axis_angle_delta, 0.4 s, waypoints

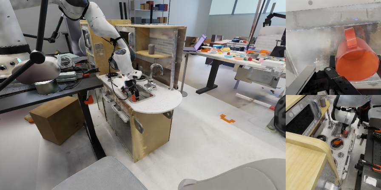R 572 -228 -37, 22 -1 -98, 6 100 0, 59. Camera 186 -949 447, 46 74 -49, 85 -53 0

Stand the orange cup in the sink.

position: 0.3 -0.2 0.0; rotation: -0.31 -0.94 0.13 1.1; gripper: 7.7
